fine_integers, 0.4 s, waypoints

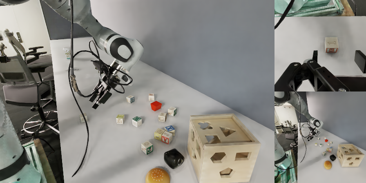R 349 108 76, -70 15 -69, 21 98 0, 67. Camera 113 -591 471, 52 73 -44, 80 -60 -6
34948,10785,7589,-2442,-23280,-1066,6702

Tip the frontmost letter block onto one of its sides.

31153,11646,3130,-2392,-23408,-1055,6765
